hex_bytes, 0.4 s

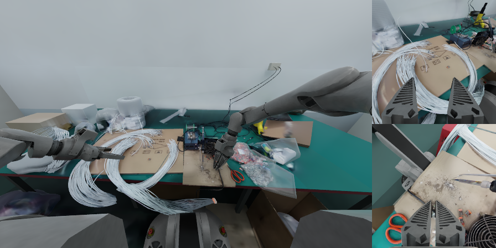R 202 560 460, -28 94 -19, -57 0 82, 10. L -403 442 455, 35 71 62, 88 0 -48, 119. Base. Camera 586, 1 47 88, 100 -1 0

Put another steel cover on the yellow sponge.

8177FB7FB800800800F0C80080080080080080001A800800800
